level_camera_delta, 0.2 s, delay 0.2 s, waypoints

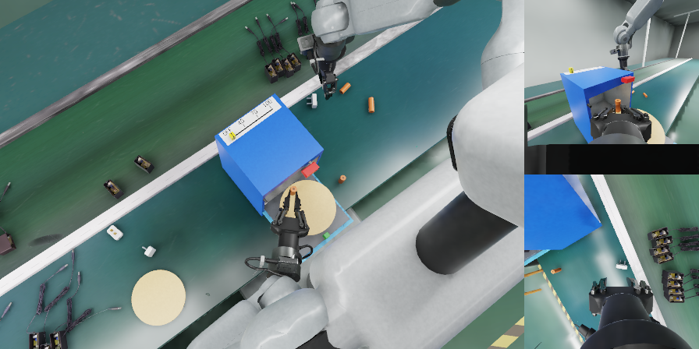R 200 1132 600, 10 99 -8, -20 10 97, 58. L 92 1051 262, 12 34 93, 99 0 -13, 15. Camera 1242, 1 96 28, 100 -1 0

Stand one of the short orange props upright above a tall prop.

R494514504505507494499 L506512512500504499485
